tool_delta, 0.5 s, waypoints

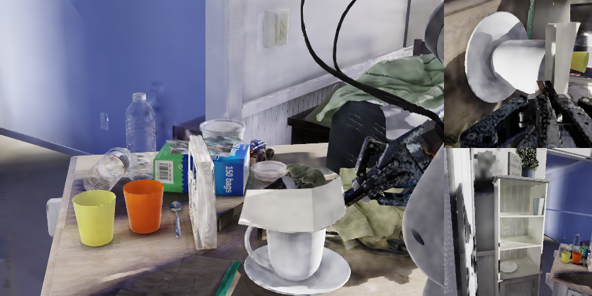R 198 374 871, -78 62 10, -61 -79 8, 5. Camera 516, 0 32 95, 100 0 0

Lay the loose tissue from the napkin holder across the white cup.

R500514453500500500567
